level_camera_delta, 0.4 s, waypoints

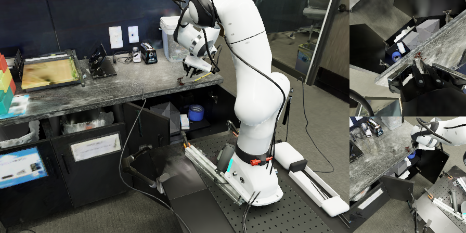R 84 641 1344, -28 90 33, -93 -34 14, 21. Camera 1097, 0 57 82, 100 0 0

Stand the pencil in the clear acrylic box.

R530491548497553467499
